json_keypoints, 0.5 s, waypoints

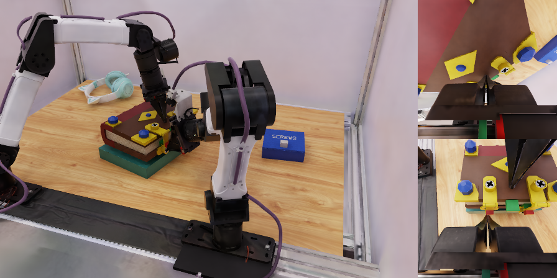R 223 -80 89, 27 89 -38, 96 -29 -1, 0. L 298 -30 127, 9 -19 -98, 46 -86 21, 0. Camera -556 -440 623, 81 26 -52, 30 -95 0
{"right": {"points": [190.7, -186.3, 133.8, 213.6, -77.1, 88.8, 232.7, -82.9, 88.6]}, "left": {"points": [287.5, -7.2, 244.8, 303.0, -38.3, 129.5, 293.7, -21.1, 125.3]}}

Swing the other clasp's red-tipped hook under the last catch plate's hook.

{"right": {"points": [186.9, -207.3, 144.0, 210.5, -97.5, 100.6, 229.6, -103.3, 100.7]}, "left": {"points": [291.9, -6.7, 244.7, 308.0, -37.5, 129.5, 298.5, -20.4, 125.3]}}
